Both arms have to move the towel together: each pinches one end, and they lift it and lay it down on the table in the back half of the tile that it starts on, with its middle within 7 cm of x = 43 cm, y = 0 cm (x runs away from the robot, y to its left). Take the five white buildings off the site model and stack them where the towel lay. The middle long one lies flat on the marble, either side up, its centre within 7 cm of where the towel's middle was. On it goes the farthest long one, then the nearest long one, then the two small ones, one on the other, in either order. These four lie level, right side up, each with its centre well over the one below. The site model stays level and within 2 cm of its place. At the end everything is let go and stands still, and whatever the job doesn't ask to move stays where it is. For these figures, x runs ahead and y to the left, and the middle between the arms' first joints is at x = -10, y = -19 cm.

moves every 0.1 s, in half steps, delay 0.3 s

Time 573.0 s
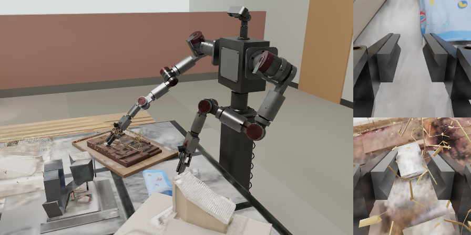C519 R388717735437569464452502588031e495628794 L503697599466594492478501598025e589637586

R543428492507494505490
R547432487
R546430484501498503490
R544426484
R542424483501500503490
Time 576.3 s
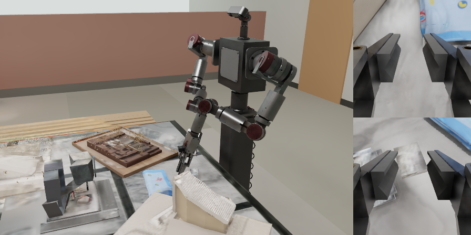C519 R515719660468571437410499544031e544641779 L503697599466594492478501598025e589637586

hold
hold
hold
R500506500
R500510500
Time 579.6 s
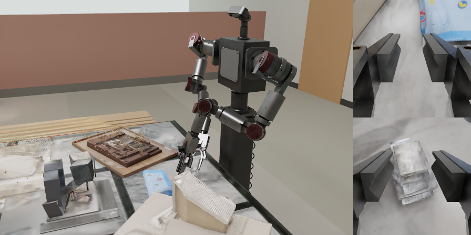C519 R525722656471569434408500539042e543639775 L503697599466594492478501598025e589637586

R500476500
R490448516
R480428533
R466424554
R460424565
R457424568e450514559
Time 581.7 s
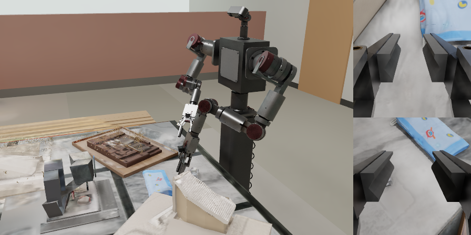C519 R510684679471569434408499539042e527645797 L503697599466594492478501598025e589637586

hold
hold
hold
hold
hold
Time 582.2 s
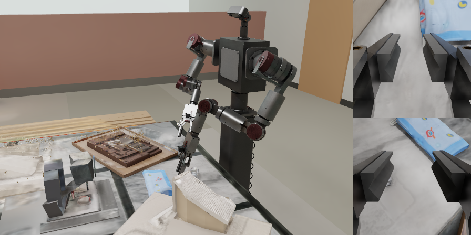C519 R510684679471569434408499539042e527645797 L503697599466594492478501598025e589637586

done
